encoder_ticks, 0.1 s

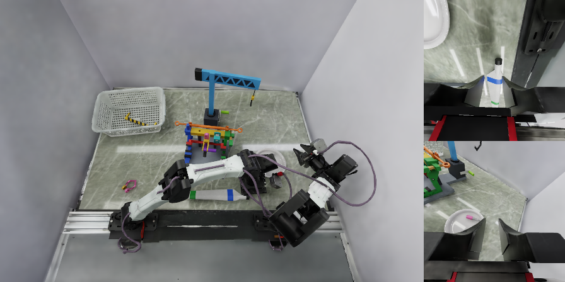R joints -52 62 27 5 -76 -45, 274 -396 174, 89 44 -12, 46 -84 28, 33. L joints -73 139 130 -68 9 16, 125 -171 73, -9 -26 -96, -100 2 9, 46. Camera -150 -2 952, 50 -2 -86, 0 -100 2
1456,2755,2356,2106,1179,1532,33,1212,3629,3525,1275,2150,2229,46

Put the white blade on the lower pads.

1456,2755,2356,2106,1179,1532,32,1200,3657,3552,1239,2160,2216,45
